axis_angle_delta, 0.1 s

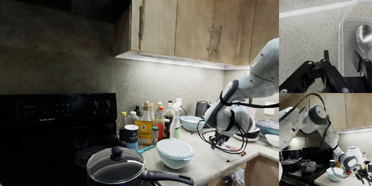R 654 -269 48, 36 -21 -91, -22 -97 14, 44. Camera 185 519 432, 88 -47 -10, -47 -88 4

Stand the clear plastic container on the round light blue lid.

position: 0.1 0.0 0.1; rotation: -0.72 -0.69 -0.08 0.7; gripper: 4.4
